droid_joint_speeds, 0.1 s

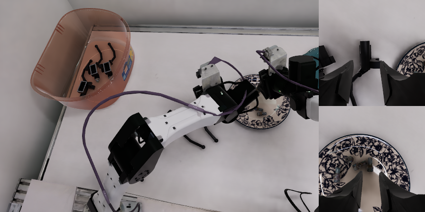R joints 8 104 55 10 -18 -13, 440 -192 76, 67 41 -62, 51 -86 -1, 25. L joints -54 128 102 -48 -49 -72, 382 -5 94, 71 34 -62, 45 -89 2, 43. Camera 2 3 876, 40 18 -90, 7 -98 -16

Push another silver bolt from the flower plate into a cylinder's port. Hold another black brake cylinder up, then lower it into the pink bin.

[0.00, 0.00, 0.00, 0.00, 0.00, 0.00, 0.71, 0.01, -0.04, -0.05, 0.04, 0.05, 0.02, 0.51]
